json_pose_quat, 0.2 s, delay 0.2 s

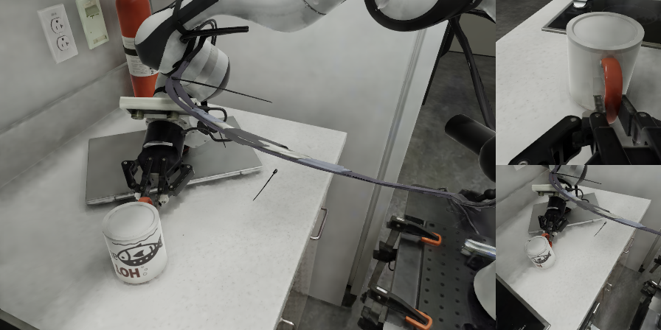R 621 178 233, -32 86 -41, 94 35 1, 16. Camera 279 499 667, 34 -71 -61, -90 -43 0
{"arm": {"position": [0.621, 0.178, 0.233], "rotation": [0.444, -0.477, -0.691, -0.312], "gripper": 0.016}}

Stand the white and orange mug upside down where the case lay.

{"arm": {"position": [0.623, 0.177, 0.229], "rotation": [0.439, -0.484, -0.691, -0.308], "gripper": 0.005}}
